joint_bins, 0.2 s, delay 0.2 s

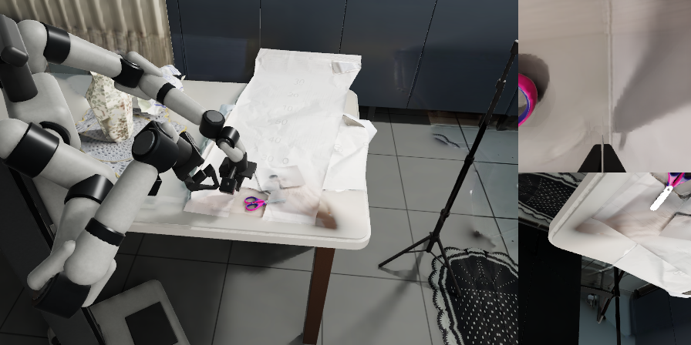R joints 47 77 109 -140 20 -68 -91, 280 -258 319, 56 -1 -83, 2 100 1, 89. L joints -53 6 -74 -72 -30 13 -72, 452 -70 25, -1 1 -100, -68 73 1, 1. Camera 23 -939 985, 37 64 -68, 87 -50 0

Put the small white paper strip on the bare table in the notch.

128 128 128 128 128 128 128 253 131 126 128 132 125 127 129 0
